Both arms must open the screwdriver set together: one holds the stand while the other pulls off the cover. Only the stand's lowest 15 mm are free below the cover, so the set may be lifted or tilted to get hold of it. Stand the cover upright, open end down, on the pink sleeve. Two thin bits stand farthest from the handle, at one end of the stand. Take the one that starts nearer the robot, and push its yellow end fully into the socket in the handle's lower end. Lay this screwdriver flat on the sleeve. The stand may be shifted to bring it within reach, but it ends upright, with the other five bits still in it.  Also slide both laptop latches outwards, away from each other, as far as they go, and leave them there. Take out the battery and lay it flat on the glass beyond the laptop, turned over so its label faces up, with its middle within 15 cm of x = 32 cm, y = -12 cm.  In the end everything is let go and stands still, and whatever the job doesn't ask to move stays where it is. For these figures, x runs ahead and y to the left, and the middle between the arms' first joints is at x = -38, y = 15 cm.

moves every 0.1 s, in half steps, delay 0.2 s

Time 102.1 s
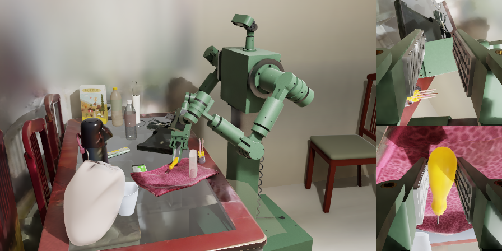C520 R483708685484583447596500472023e500662802 L480641656476535591535416542026e564648588

hold
hold
hold
hold
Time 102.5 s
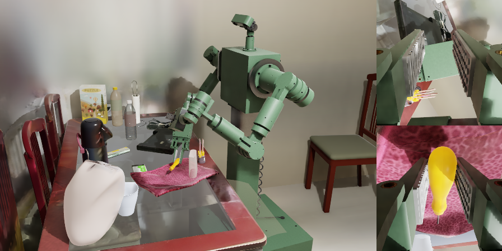C520 R484708683483584448595500470023e501662799 L480641656476535591535416542026e564648588

R500512500
R500524500
R500522502
R500516502
R500518502
R500514500
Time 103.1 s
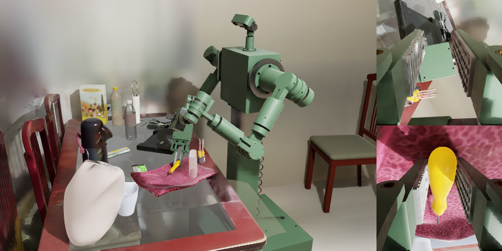C520 R484712683483584448595500469023e502663799 L480641656476535591535416542026e564648588

R500508500
R500504500500500500515
R500502500500500500515
R500500502500500500515
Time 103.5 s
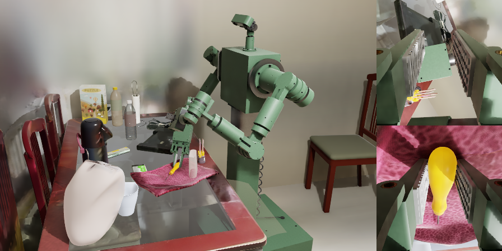C520 R484714683483584448595500469024e503663800 L480641656476535591535416542026e564648588

R500500502500500500507
hold
hold
hold
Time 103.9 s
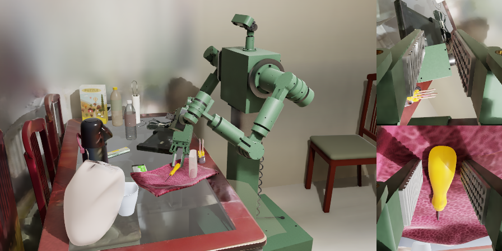C520 R484714683483584448595500469036e502663800 L480641656476535591535416542026e564648588

R500488500
R500476500
R500480498
R500480498
R500474500
R500470498
